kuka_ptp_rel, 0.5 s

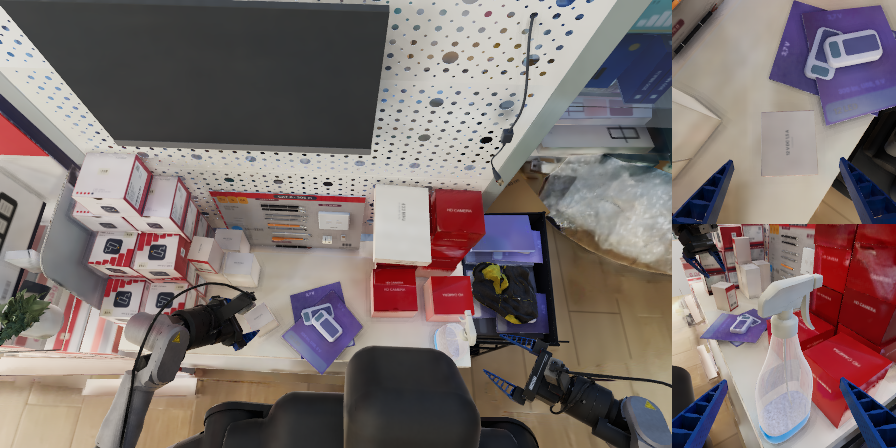R joints 49 -66 -20 -100 23 -70 -30, 199 -320 203, 48 83 -29, 87 -50 0, 91. L joints 20 56 21 -128 -96 -74 -48, 268 298 142, 33 -44 -83, -80 -60 0, 83. Camera 78 55 1200, 41 2 -91, 5 -100 0

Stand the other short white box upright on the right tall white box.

L: PTP_REL {A1 -1.88, A2 1.65, A3 -7.45, A4 1.14, A5 -3.84, A6 5.59, A7 -2.27}
L: GRIP(83.8)
